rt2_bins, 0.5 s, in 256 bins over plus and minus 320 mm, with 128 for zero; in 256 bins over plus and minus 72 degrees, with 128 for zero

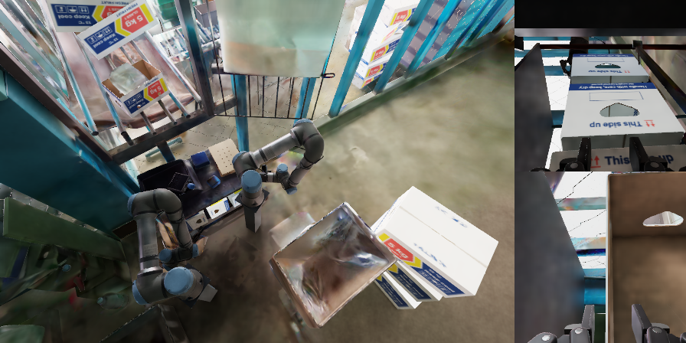R 184 -464 468, 87 49 5, 3 3 -100, 36. L 212 9 414, -7 -99 -8, 0 8 -100, 36. Camera -371 214 2070, 27 -41 -87, -84 -54 0

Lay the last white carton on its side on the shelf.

0 120 119 128 128 128 131 151 128 128 128 128 128 128 149
